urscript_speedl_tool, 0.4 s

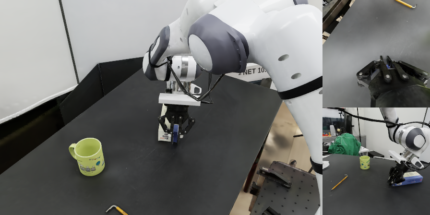R 51 721 706, -5 86 -50, -99 0 11, 19. Camera 751, 0 63 78, 100 0 0

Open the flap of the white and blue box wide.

speedl(in_tool([-0.007, 0.003, 0.017, 0.00, -0.56, 0.01]), a=5)
rq_move(198)
